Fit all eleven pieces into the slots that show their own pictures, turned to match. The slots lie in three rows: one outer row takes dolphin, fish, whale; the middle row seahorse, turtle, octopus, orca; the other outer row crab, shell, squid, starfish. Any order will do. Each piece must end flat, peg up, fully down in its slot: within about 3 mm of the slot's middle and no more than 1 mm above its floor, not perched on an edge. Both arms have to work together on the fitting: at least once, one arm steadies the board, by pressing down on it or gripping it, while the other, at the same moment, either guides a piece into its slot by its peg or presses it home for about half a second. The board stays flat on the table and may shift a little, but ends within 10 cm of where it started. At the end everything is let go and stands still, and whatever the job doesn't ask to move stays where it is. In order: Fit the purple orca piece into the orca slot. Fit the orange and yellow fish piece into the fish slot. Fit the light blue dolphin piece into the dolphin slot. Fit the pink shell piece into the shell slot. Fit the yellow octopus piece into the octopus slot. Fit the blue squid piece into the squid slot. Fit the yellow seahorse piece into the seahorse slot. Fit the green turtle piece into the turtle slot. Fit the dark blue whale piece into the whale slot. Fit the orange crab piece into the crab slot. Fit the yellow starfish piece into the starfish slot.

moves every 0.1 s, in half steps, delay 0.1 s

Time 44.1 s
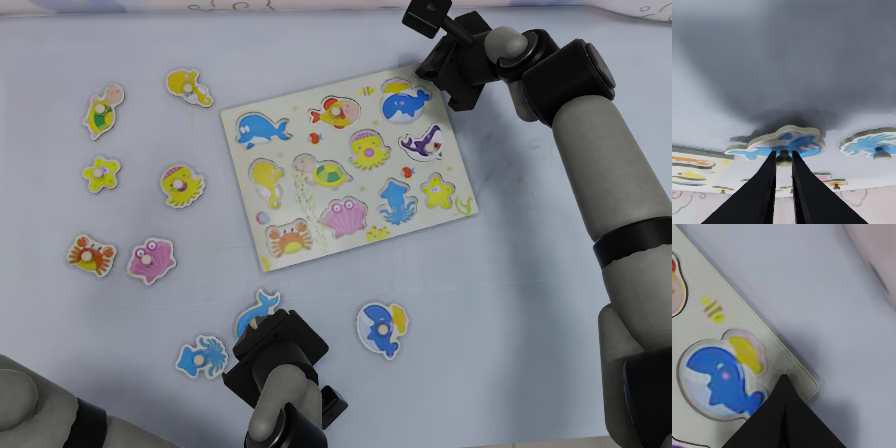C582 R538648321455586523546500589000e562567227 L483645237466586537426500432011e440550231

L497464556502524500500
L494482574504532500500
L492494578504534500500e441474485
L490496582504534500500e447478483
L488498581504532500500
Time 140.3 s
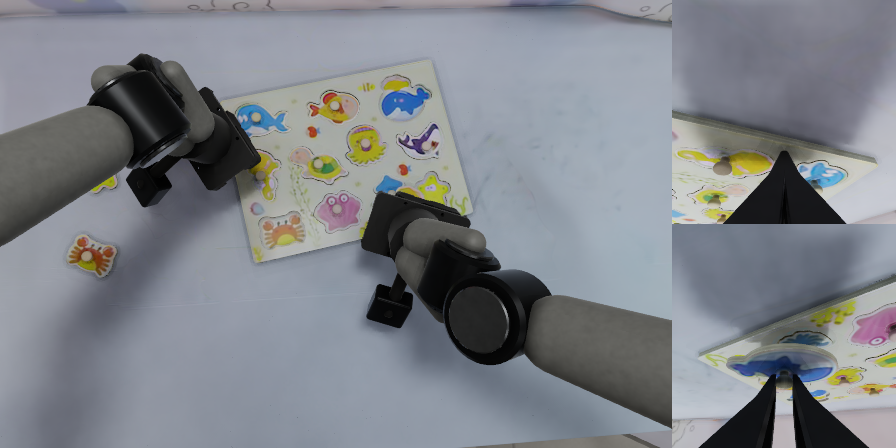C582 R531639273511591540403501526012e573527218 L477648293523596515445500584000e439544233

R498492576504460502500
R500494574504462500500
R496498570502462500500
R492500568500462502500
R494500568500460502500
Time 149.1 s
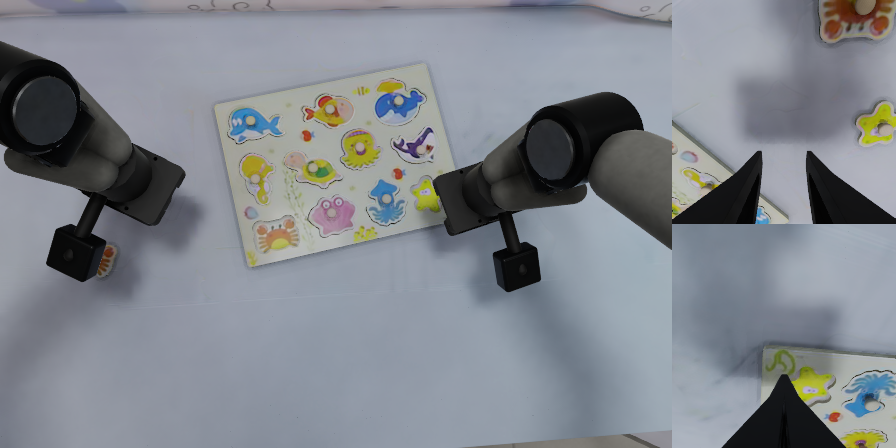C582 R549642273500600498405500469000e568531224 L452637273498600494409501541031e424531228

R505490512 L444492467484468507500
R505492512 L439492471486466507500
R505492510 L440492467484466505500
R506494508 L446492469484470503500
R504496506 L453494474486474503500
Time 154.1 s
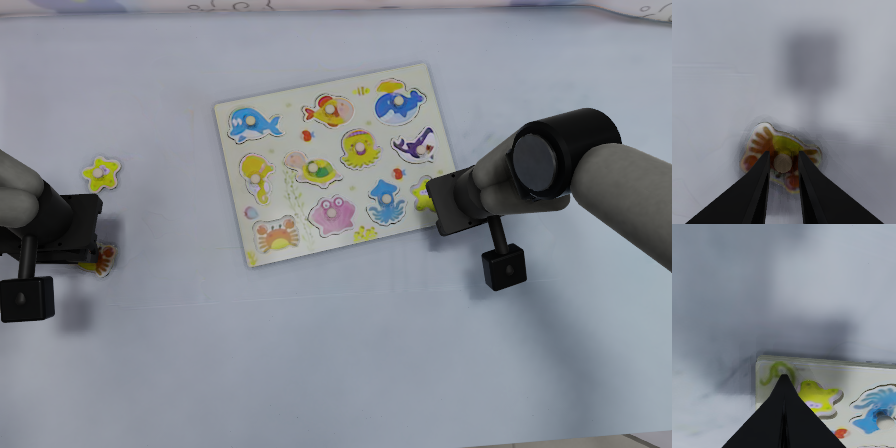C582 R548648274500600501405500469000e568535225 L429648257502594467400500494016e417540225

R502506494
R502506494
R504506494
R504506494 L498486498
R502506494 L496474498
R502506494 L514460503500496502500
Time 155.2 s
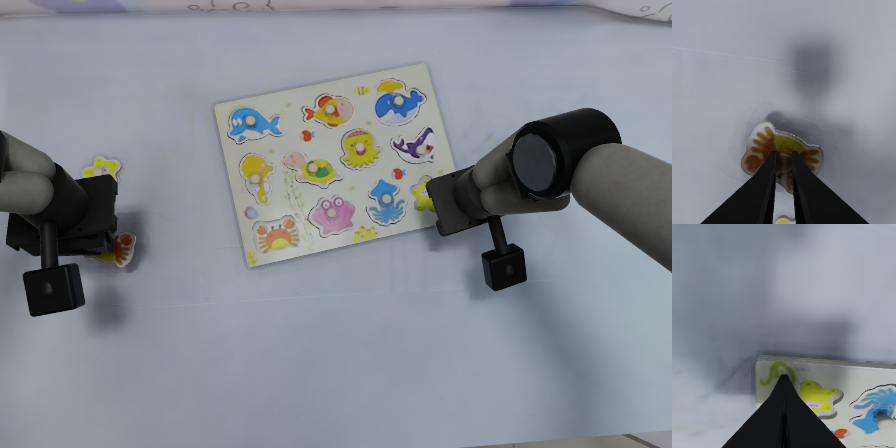C582 R548648274500600501405500469000e568535225 L440639259507595468402501480011e417532224

R502506494 L572498502498484500500
R504506494 L566496503498484500500
R504506494 L566498501498484502500
R502506494 L568500500498482502500
R502506494 L568498500500484500500e504504504
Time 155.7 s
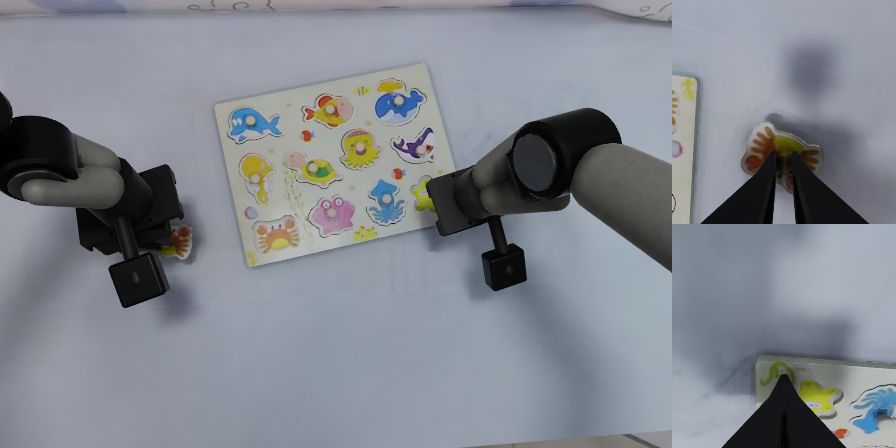C582 R548648274500600501405500469000e568535225 L458639261513594469407501464011e420532226

R504506494 L568496500500484500500e504506504
R504506494 L574494506498482498500
R502506494 L568498504498482500500
R502506494 L576500500498484498500
R502506494 L574500496498486498500
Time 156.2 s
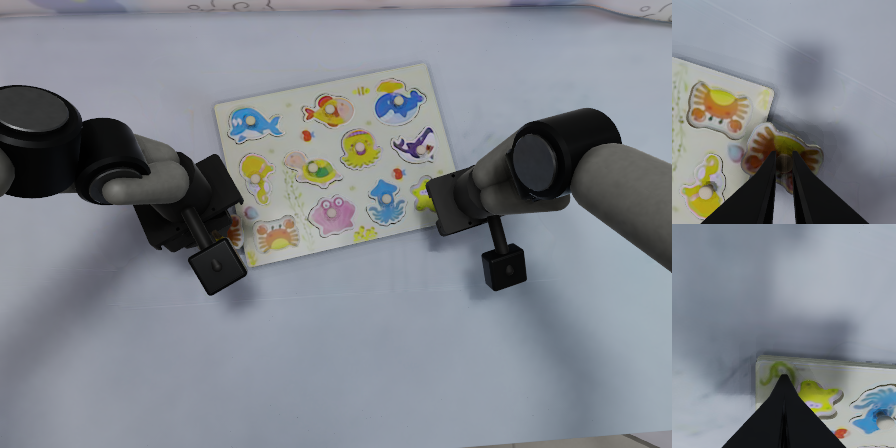C582 R548648274500600501405500469000e568535225 L474639263517595473414501448011e423533227

R504506494 L562502497498486498500
R504506494 L544500494498492500500
R502506494 L532508496498494500500
R502506494 L528514499498494498500
R504506494 L524518497
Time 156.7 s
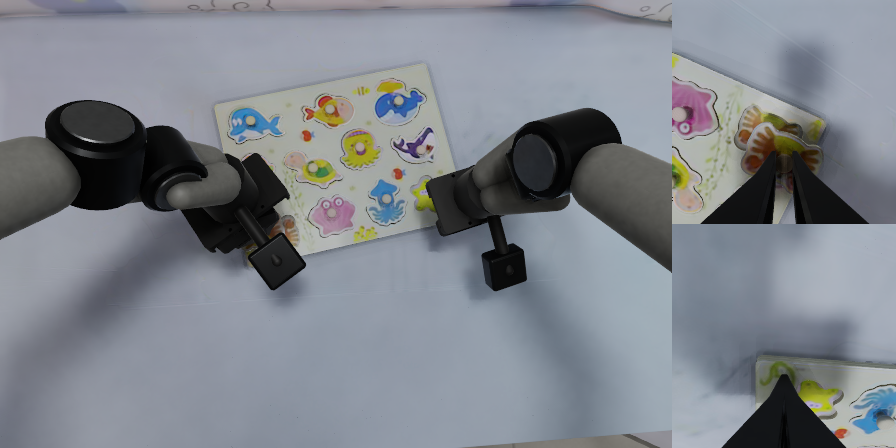C582 R548648274500600501405500469000e568535225 L486641263520594474420501440011e427535229

R504506494 L516514501498496500500
R502506494 L514510505
R502506494 L512504503500496500500
R502506494 L506508498
R502506494 L502510498
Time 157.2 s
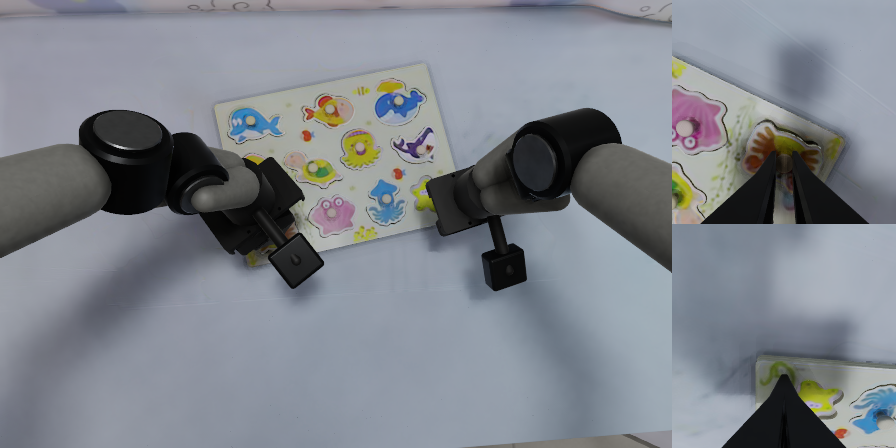C582 R548648274500600501405500469000e568535225 L489644264521594474422500438011e429538230

R502506494 L502514496
R502506494 L502512498
R502506494 L502506498
R504506494
R504506494
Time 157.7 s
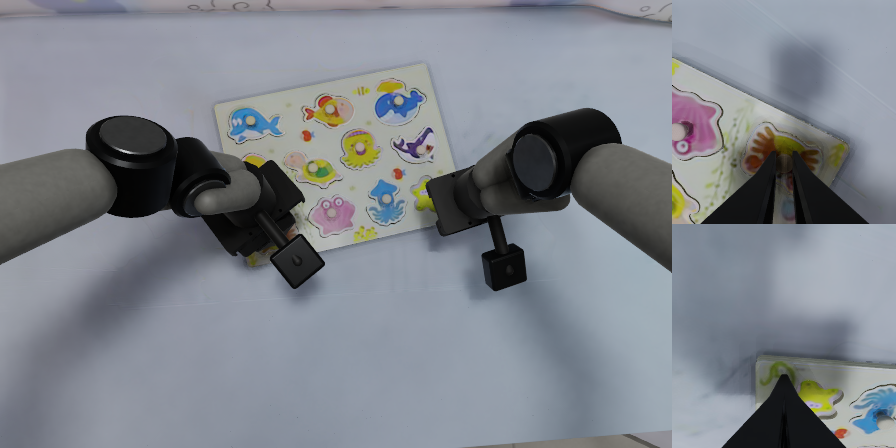C582 R548648274500600501405500469000e568535225 L489646263521594474422500437011e429540231

R502506494
R502506494
R504506494
R504506494
R502506494
R502506494 L496500502504502498500
R502506494 L494498504508502496500
R504506494 L490498503506502498500
R502506494 L492498502
R502506494 L496500502
R502506494 L502500502
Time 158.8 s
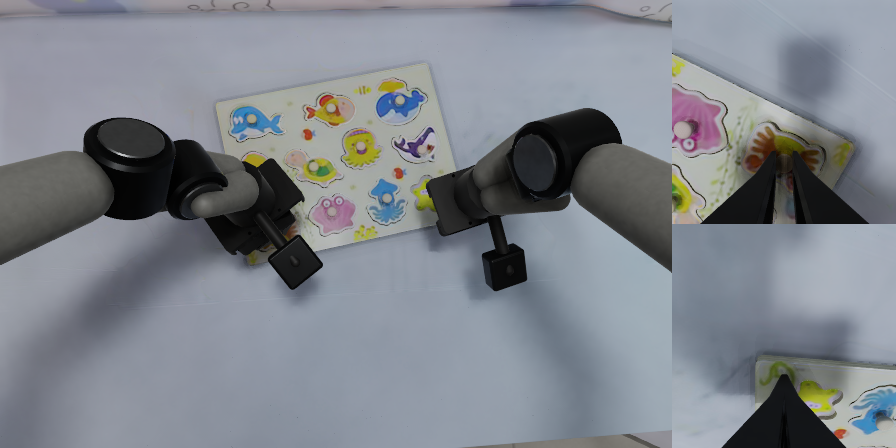C582 R548648274500600502405500469000e568535225 L490646264523595477422505438011e429540230

R502506494 L506500500
R502506494 L496502500
R502506494 L492502498
R502506494 L492502498
R502506494 L492502500
R502506494 L494500500
R502506494 L494500500
R502506494 L494500500
R502506494 L496500500
R502506494
R502506494
R502506494 L498500500498500500500
R502506494 L500498498494500500500
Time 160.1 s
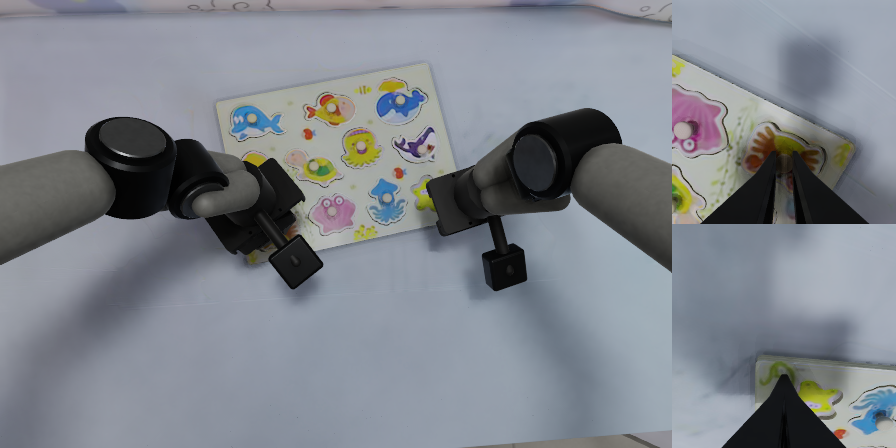C582 R548648274500600502405500469000e568535225 L490646265523595477421504438011e429540230

R502506494 L496498496
R502506494 L494500494
R502506494 L492502498
R502506494 L492502506
R502506494 L494502500
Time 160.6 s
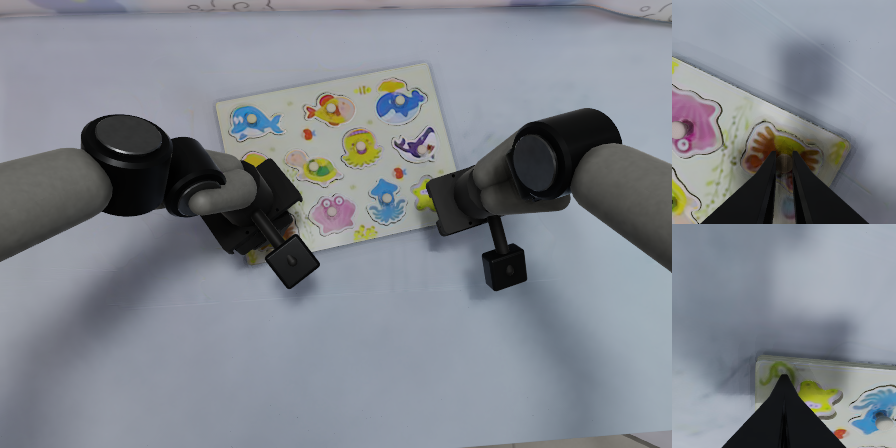C582 R548648274500600502405500469000e568535225 L489646264523594475421503439011e429540230

R502506494 L494506494
R502506494 L496504496
R502506494 L496502498
R502506494 L496502500
R502506494 L496502500
R502506494 L496502500
R502506494
R502506494 L496502500
R502506494
R502506494
R502506494
R502498502 L500496502502500500522
R501492512 L504492506502500498522
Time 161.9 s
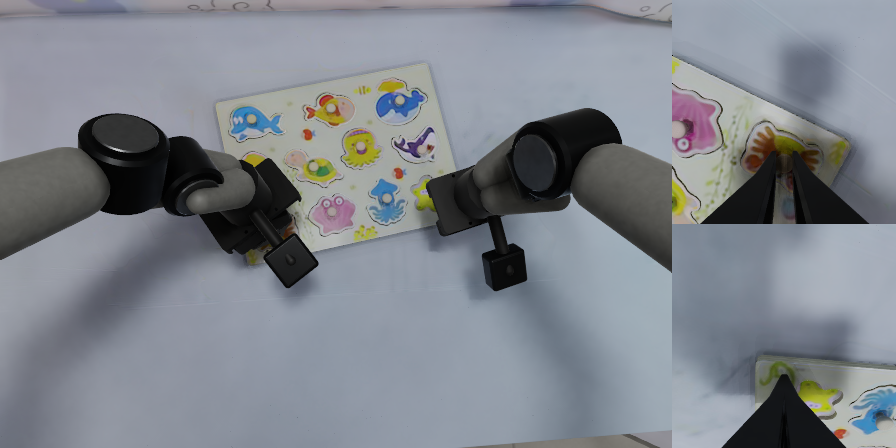C582 R548648274500600502405500469000e568535225 L489646264524594475421503438014e429540230

R505480510 L502478506502500498515
R504468504 L508464502
R480444505500506502532 L497452488508496504500
R469428510498516500532 L481450475515490513500
R449440517498524500525 L472456460521486517500
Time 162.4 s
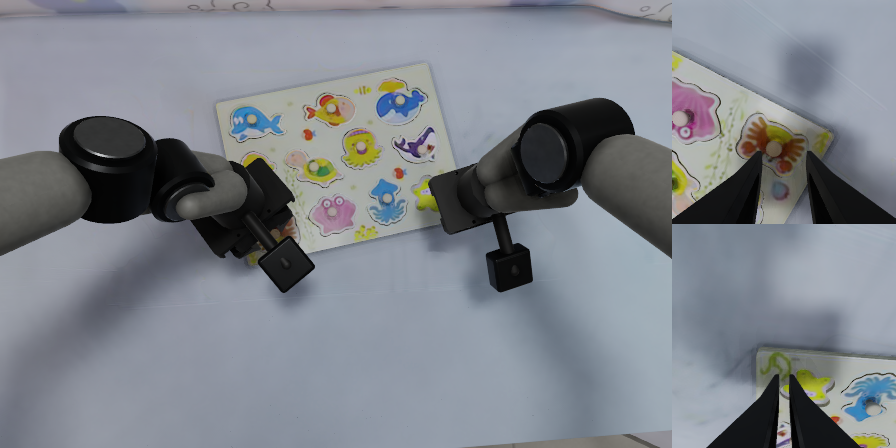C582 R547643273501600499404500472016e568532225 L486641262521595478423502436031e426535229

R429462518498530502506 L468462464523482517500
R443480511498522502500 L479474475515488513500
R435490511498522502500 L478476471515488515469
R427494512496532502500 L470472462521484519469
R413494511494534504500 L469468444521484521482
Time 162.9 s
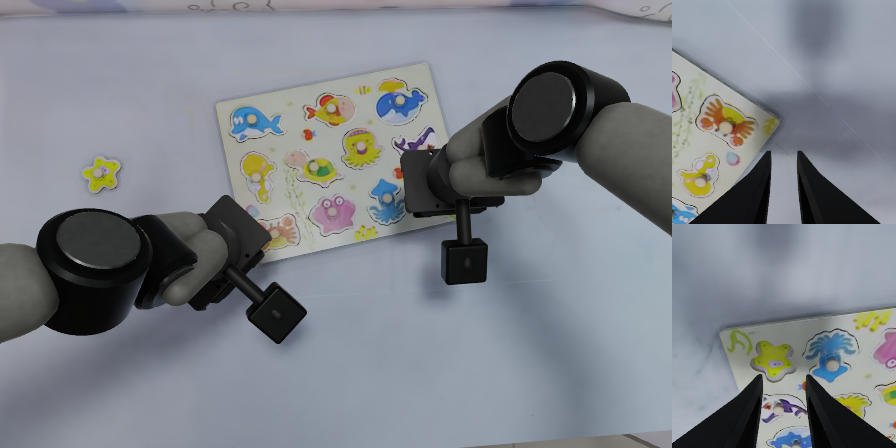C582 R536637275502600495400502496031e566529226 L477635253507600496433502425009e422521224

R411492511496532504500 L470470452521484523500
R441496509498522502500 L481478473513490515500e498488494
R440496507496522504500 L484480469511490515500e498496498
R427494508494530504500 L472478458515484521500
R440492507498520504500 L490482463509492515500
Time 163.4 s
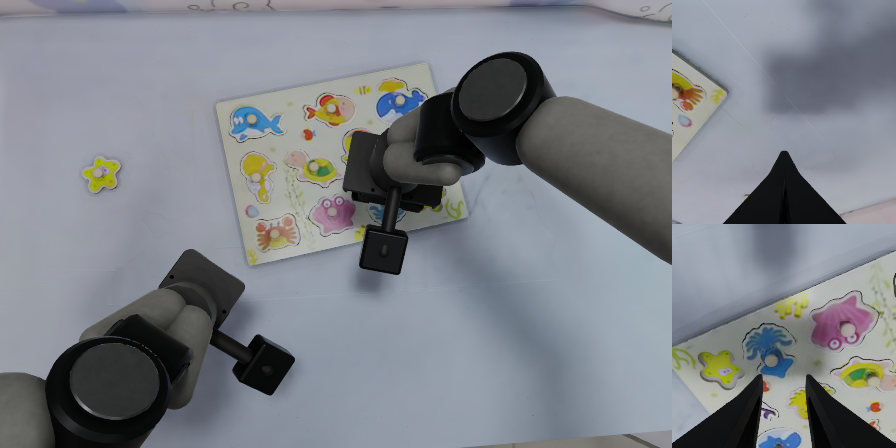C582 R521637276500600491403502522031e561531229 L468630243488599510446502416000e421515221

R436492507498520504500 L490486465507494512500
R429494508496530504500 L482482465513488519500
R444494507496522504500 L492488468507494512500
R434492505496520506500 L505494472502500506500
R427492508496530506500 L497490480506496508500
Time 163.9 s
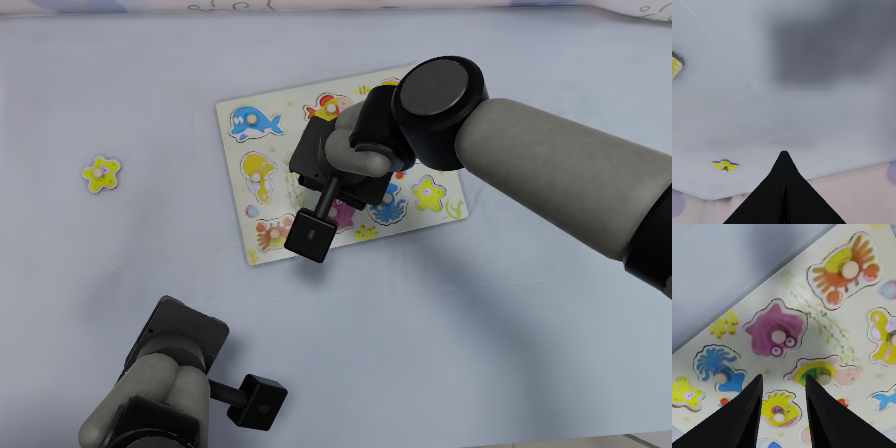C582 R508637278496599489409501542031e558533231 L463626234473595515454501411000e423517223

R440492505498520506500 L499492484504498506500
R434492501496520506500 L513500489
R428494506494530506500 L512498501
R442494505498520506500 L510498501
R436492503498520506500 L512498501
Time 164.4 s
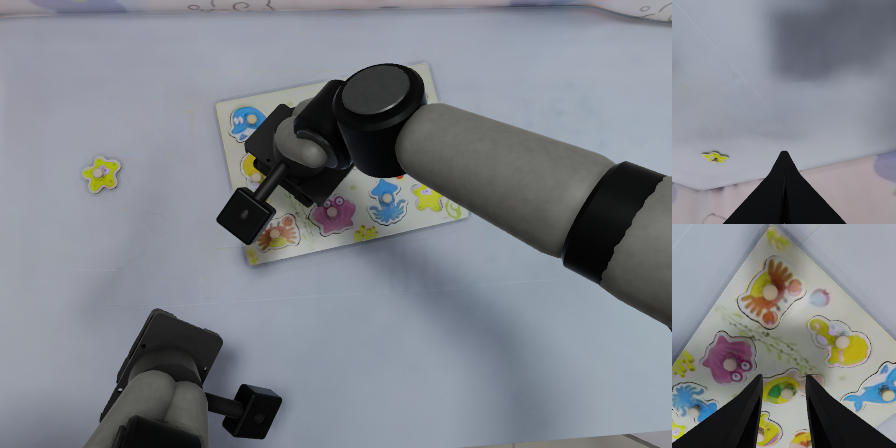C582 R494636279491599487421501561031e553536234 L460625232468593516457500410000e424519223

R428492506496530506500 L512498503
R444492507498522506500e484522507 L508498500
R434492505498522508500e480524509 L506498502
R429496508496532506500 L504498500
R448498507498522506500
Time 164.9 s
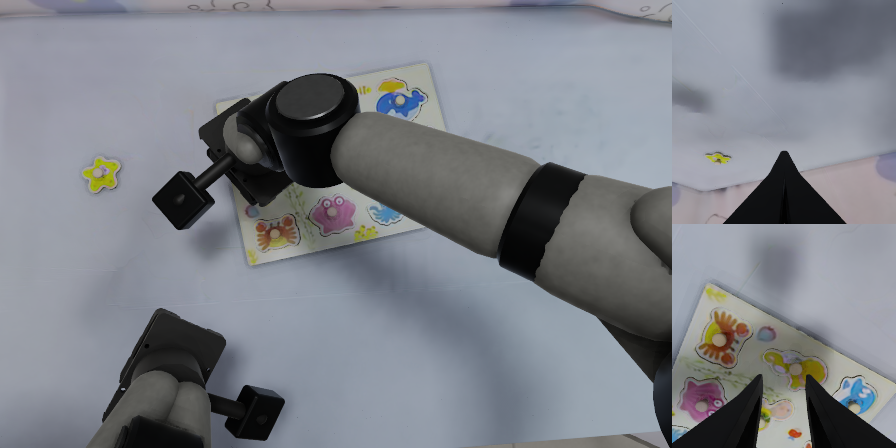C582 R482636280486598487437501578031e549541236 L461625232468594516456500410000e424519224

R432492502498518508500 Le510490501
R425492508498530508500 Le512490501
R440492507500522508500 L500500504
R434490503500520508500 L496502504
R428492506498530508500 L496502502
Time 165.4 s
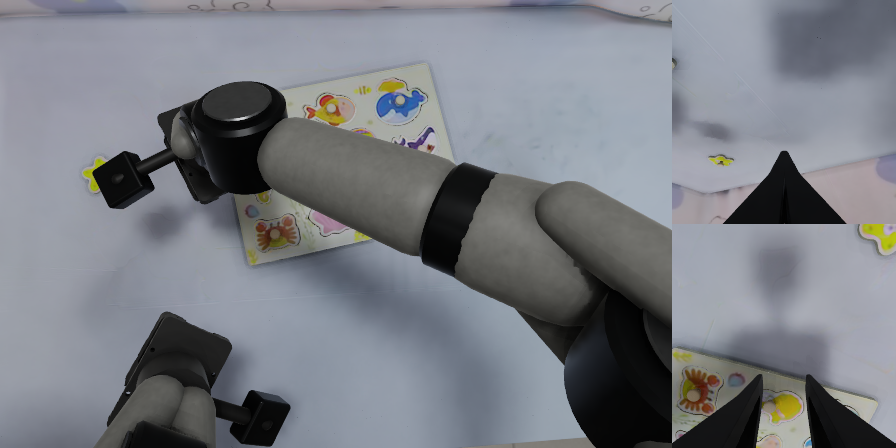C582 R469637281480597489454501589031e541546238 L463625231470594516455501411000e425517224

R442492507500522508500
R432492500497520510500
R428494506498532508500
R444494507500524506500
R432490496500520508500
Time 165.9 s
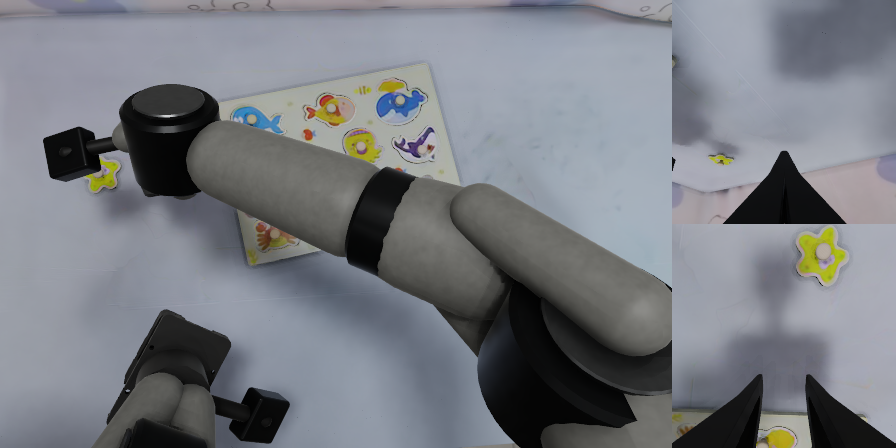C582 R456637283475597493476500597031e532551239 L463625232470594516455501411000e426517224

R426490506499530510500
R442492505500522508500 Le510490501
R440494497498518508500 Le510490501
R444494505500526506500
R446494505500524506500
